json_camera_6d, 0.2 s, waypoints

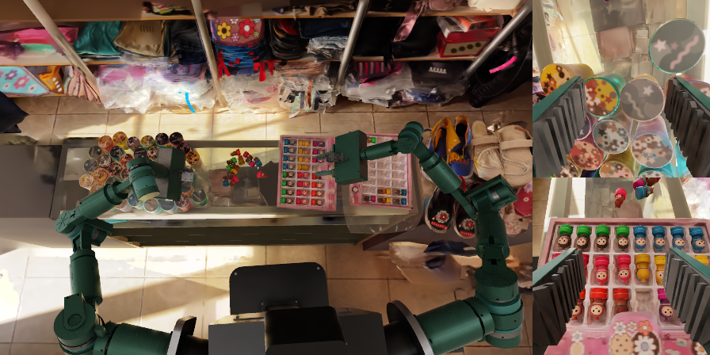R 176 -38 1204, -69 17 70, 5 -96 29, 49. L -260 6 1191, 19 13 97, -9 99 -11, 49. Camera 1272, -1 -30 -95
{"right": {"position": [0.176, -0.038, 1.204], "rotation": [-0.723, -0.236, -0.649, 0.053, -0.956, 0.288], "gripper": 0.049}, "left": {"position": [-0.260, 0.006, 1.191], "rotation": [0.977, 0.063, -0.202, -0.087, 0.990, -0.113], "gripper": 0.049}}

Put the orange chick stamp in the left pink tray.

{"done": true}
